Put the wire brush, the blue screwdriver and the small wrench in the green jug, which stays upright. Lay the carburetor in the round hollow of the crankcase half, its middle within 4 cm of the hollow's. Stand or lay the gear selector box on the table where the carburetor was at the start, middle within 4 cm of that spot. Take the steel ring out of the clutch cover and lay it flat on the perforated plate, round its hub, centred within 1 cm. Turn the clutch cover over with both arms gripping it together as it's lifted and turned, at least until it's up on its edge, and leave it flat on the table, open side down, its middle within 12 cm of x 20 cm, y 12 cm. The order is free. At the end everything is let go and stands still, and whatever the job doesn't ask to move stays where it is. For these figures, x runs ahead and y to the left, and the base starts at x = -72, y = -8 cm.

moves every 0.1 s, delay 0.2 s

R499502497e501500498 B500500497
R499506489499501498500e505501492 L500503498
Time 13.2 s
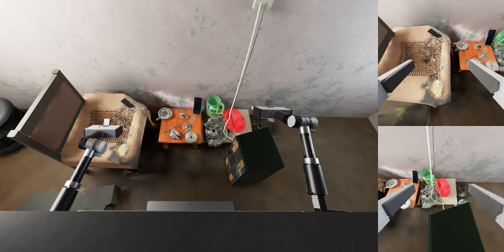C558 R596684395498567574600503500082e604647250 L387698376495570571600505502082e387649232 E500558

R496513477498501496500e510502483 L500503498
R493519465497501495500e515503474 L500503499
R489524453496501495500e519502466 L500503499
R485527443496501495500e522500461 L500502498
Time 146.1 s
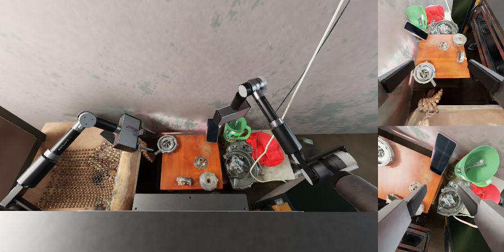C558 R546683366495599512592499539046e601632288 L455678339571571501501500400082e362637260 E500558

hold
L500505502499500501500e503501502
L502517507497497504500e511504506
L504532513494493507500e521507509
L508545515491490510500e532509513
L511553515489488514500e541509516
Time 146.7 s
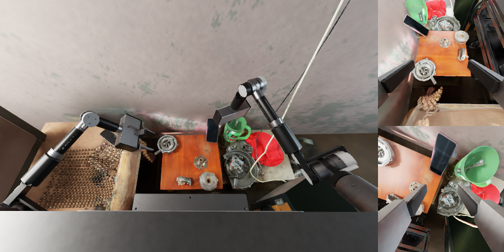C558 R546683366495599513592499539046e601632288 L455686343566575502507496400082e367638263 E500558

L515556513489487516500e548508519
L519555511490487518500e553505520
L521551507491488520500e556502522
L523543505493489520500e558498522
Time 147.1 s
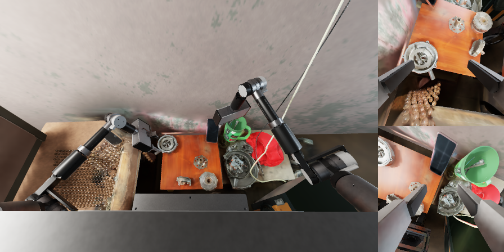C558 R546683366495599513592499539046e601632288 L459710349545589500530484406082e385640269 E500558

L523534505495491520500e557494520
L521524505498493519500e553491518
L520513505501495517500e546490514
L517507504502496514500e538490511
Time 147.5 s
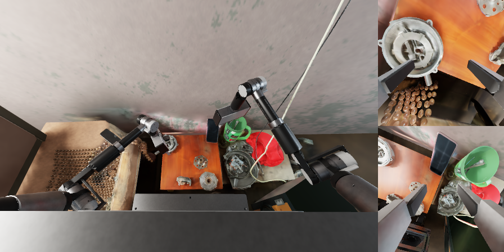C558 R546683366496599513592499539046e601632288 L467726351516599497548490413082e407639277 E500558

L513502504502497510500e528492508
L509500503501499506500e517495505
L505500501e507498502
hold
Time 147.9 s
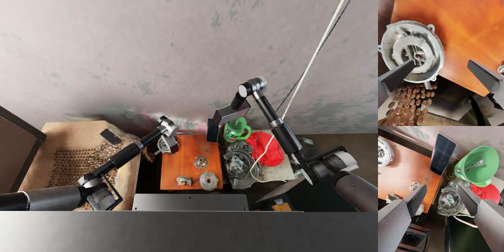C558 R546683366495599513592499539046e601632288 L472728353500600500553500415082e419636281 E500558

hold
hold
hold
L500503499500500500460
L499506499501500500460
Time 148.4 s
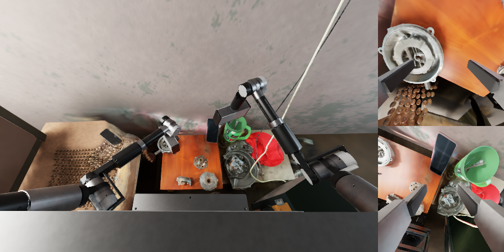C558 R546683366495599513592499539046e601632288 L472728353500600500553500415082e421635281 E500558

L499507499500500500469
L499507498500500500480e491498508
L499508500500501500494e490497510
L498510501
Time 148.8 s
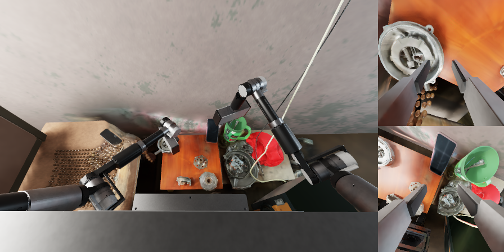C558 R546683366495599513592499539046e601632288 L473730352501600500553500415028e420635282 E500558

L499512500
L499514499
L500511500e497496508
L500505500500500500473e495497507
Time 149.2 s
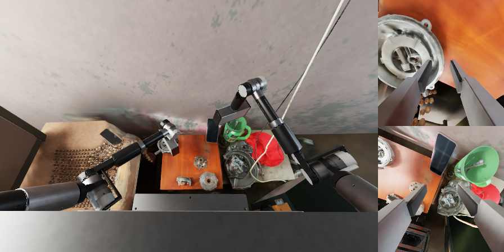C558 R546683366495599513592499539046e601632288 L471735352500600500552500415027e419634284 E500558

L499500502501500500473
hold
hold
hold
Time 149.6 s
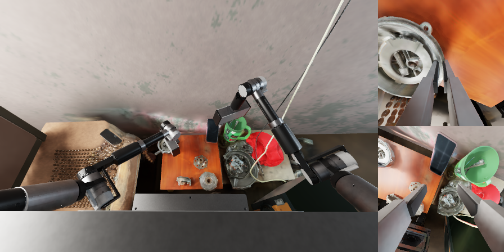C558 R546683366495599513592499539046e601632288 L472736352501600501552500415005e418633286 E500558

L506500499500496500496
L512500497500492500496
L509500497500495500496
L509500498500494500496
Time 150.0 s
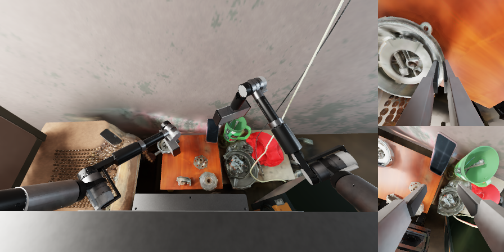C558 R546683366495599513592499539046e601632288 L473736352500600501558501418005e419633286 E500558

L512501497500491500496e505495507
L510500497500494500496e501495509
L508500499500495501496
L512501498500491500496
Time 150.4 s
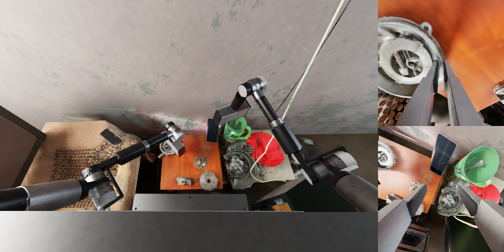C558 R546683366495599513592499539046e601632288 L479736350501600501565500424005e422632286 E500558

L509500498500494500496
L510500498500494500496
L512501497500491500496e507495505
L509500497500494500496e502496506
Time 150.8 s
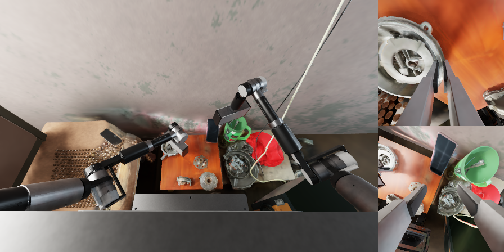C558 R546683366495599513592499539046e601632288 L481736350499600501573501432005e425630287 E500558

L508500499500494500496
L512501498500491500496
L508500499500494500496
L508500498500495500496
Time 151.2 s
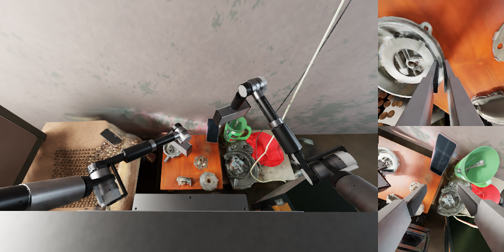C558 R545683366495599513592499539046e601632288 L486736349499600501581501441005e428628289 E500558

L510500498500492500496
L507500498500495500520
L502500499500499500520
L500501500500500500506
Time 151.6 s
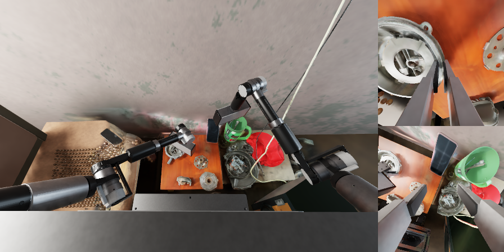C558 R546683366495599513592499539046e601632288 L489736348500600501585501448018e431627289 E500558

hold
hold
hold
L500487500
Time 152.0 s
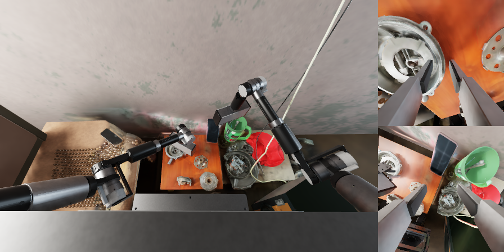C558 R546683366495599513592499539046e601632288 L489736348499600501585501448024e431628288 E500558

L500474500
L502473500
L500477500e486503503
L500487500e491500505
L499497501
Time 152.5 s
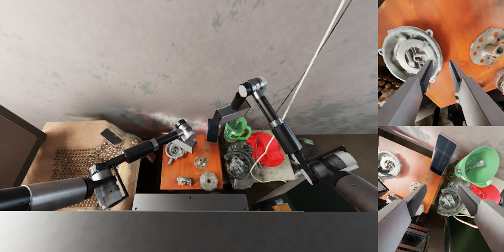C558 R546683366495599513592499539046e601632288 L490726347500600500586500448024e428629287 E500558

hold
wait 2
L499501501500502500500e500501499
L496502501501507501500e501502497
L494503500501514502500e503504493
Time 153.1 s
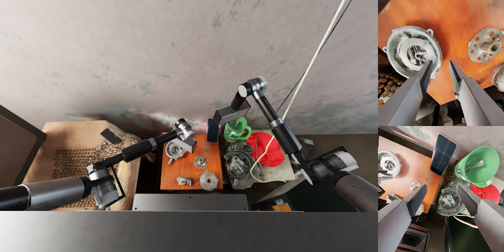C558 R546683366496599513592499539046e601632288 L490725348500600500585500447024e426630288 E500558

L491504500501519504500e505506490
L489504499501521505500e506507487
L488505498500522505500e506508486
L488505497500521505500e505507486
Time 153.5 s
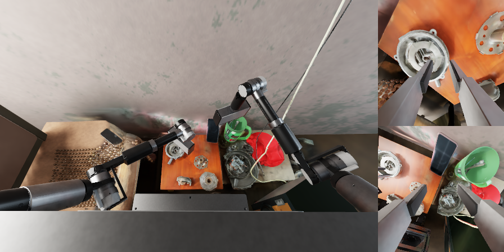C558 R546683366496599513592499539046e601632288 L485726349494600504568507427024e427631285 E500558

L489504497499519504500e504506488
L490504497499515503500e504505490
L494503498499509502500e502503493
L498502498499504501500e502501498
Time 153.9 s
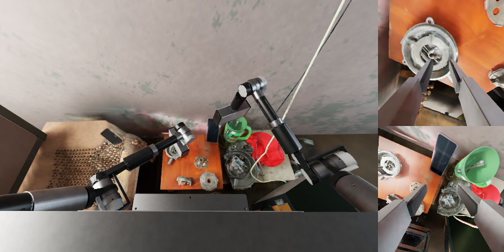C558 R546683366496599513592499539046e601632288 L481727348489599506546510412024e429633280 E500558

hold
hold
hold
hold
